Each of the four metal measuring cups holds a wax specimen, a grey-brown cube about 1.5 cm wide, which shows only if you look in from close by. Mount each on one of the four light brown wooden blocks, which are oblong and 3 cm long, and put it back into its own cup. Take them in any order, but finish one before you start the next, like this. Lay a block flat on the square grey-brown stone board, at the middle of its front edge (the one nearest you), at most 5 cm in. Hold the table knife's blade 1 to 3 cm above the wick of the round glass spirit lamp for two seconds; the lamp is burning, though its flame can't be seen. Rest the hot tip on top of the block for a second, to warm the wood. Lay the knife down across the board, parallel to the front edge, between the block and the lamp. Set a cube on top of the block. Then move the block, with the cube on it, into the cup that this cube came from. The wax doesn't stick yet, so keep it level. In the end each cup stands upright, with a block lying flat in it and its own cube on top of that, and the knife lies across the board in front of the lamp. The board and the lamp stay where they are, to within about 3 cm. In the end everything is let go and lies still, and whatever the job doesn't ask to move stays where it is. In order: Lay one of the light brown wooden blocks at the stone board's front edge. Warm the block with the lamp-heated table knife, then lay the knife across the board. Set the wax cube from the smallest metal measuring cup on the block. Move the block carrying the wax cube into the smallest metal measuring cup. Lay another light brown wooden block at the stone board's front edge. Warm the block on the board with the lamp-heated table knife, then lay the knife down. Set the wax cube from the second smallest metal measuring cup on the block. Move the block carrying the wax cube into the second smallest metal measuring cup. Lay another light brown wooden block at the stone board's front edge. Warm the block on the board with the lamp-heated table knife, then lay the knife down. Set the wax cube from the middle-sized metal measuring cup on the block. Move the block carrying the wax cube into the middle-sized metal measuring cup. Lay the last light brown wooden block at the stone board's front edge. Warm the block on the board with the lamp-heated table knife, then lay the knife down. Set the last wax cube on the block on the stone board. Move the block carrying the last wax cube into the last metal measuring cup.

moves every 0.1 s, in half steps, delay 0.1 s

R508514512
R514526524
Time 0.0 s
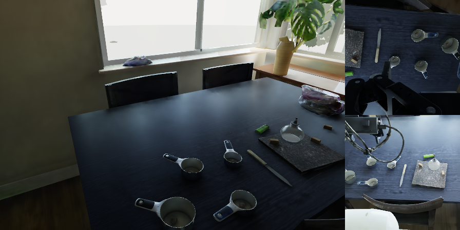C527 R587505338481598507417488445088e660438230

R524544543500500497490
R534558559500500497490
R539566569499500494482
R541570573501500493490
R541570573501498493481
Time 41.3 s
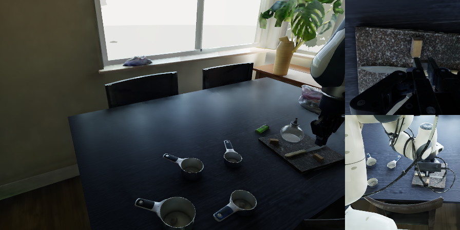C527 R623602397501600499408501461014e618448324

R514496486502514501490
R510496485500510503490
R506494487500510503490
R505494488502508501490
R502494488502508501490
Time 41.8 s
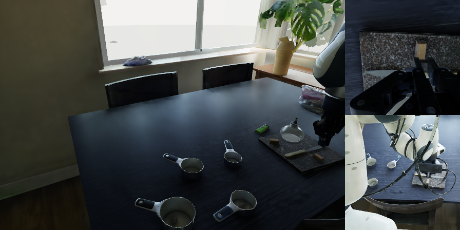C527 R625602397501600499407501463014e618448325

R502494488502506501490
R499494489
R499492492
R497490495
R497490497
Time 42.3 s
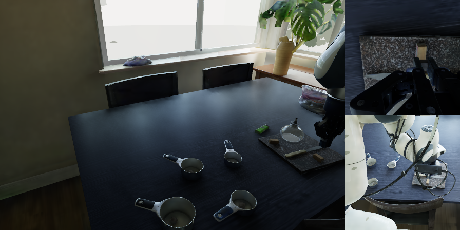C527 R625602396500600500406500466014e618448324

R497492497
R498496499
hold
hold
hold
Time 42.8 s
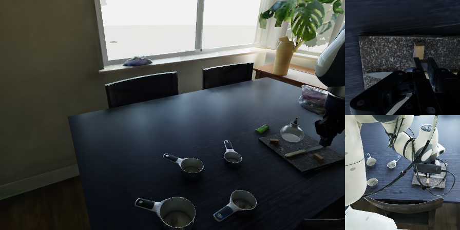C527 R625601395500600500406500466014e618447323

hold
R499520504499502502490
R496538507
R495554509
R494562511
R494560513
R497546516
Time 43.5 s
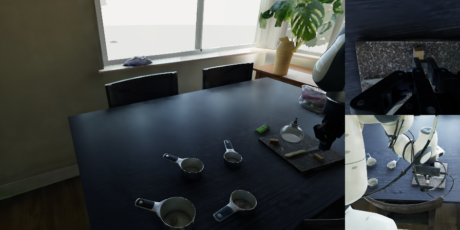C527 R624606394501600499405500468014e617449325

R499530517
R497520519
R496514517
R497514516
R496514515
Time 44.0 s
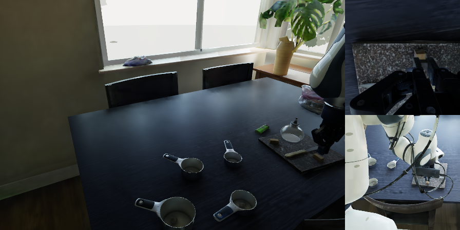C527 R624608395501600499405501468014e617452328

R500518513
R501520508
R501518506
R497514503
R497510503500500500515
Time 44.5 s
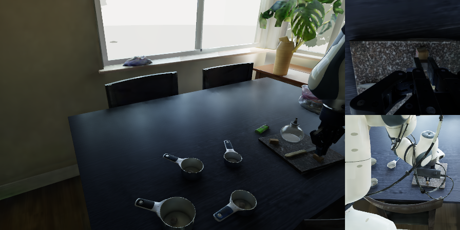C527 R624611396500600499406500467014e618453330

R499506502500500500515
R499502502501500498515
R499500502501500498507
R499506502
R497512500
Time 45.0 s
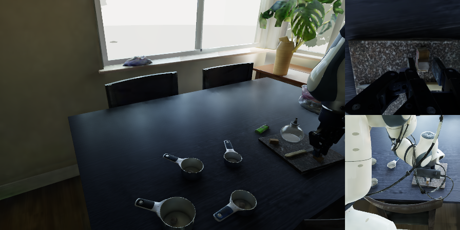C527 R624612396500600500406500467029e618454330

R497516500
R497518500
R499520502
R499518502
R500514503500500500472
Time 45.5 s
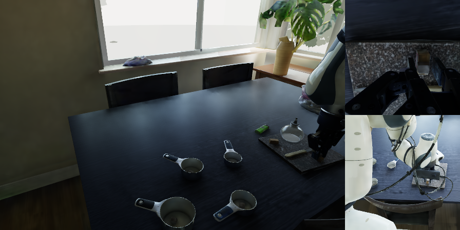C527 R624615396500600500406500467029e617456332

R500508503500500500472
R500504503500500500475
R500500503500500500484
R499500502500500500485
R500500500500500500485
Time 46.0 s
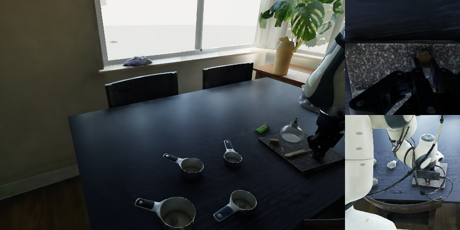C527 R624616397501600500406500467015e617457332

R500482500500500500485
R500462500
R498432499499498502490
R497406495499496502490
R477398486497494500490
R458400478496490499490
R433426471494490498490
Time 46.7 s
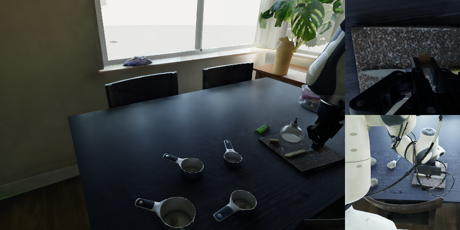C527 R621605401499600503406500465015e617452328

R417450468494492498490
R413472467493492496490
R413484470494494495490
R415488474494494495490
R416488479494494495490
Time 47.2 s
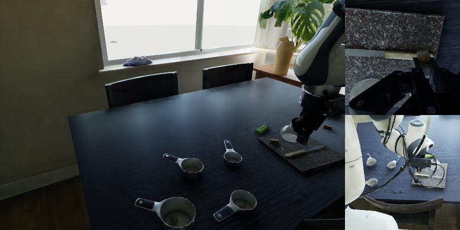C527 R604600398498600502409499459015e611448322

R413488485494494495490
R414490488494494495490
R414494491494494495490
R413498492495494493490
R413500492495494493490
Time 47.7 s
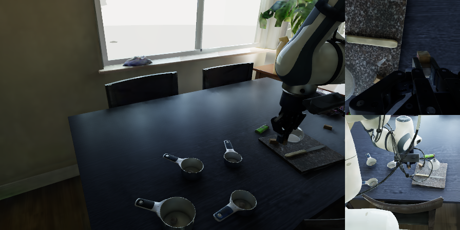C527 R586599397498600501411498454015e605449320

R411502494497494495490
R411502494497494495490
R413502495495494493490
R414502497495494493490
R419502498496494492490
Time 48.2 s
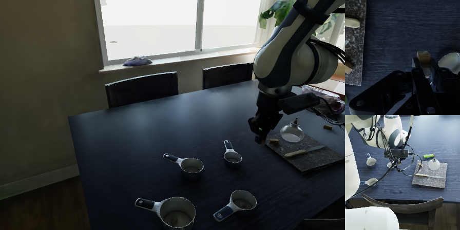C527 R568599397497600501413498450015e599451319

R443502497496496492490
R453508497496496492490
R461510496496496492490
R464512496496498492490
R467510496496498492490
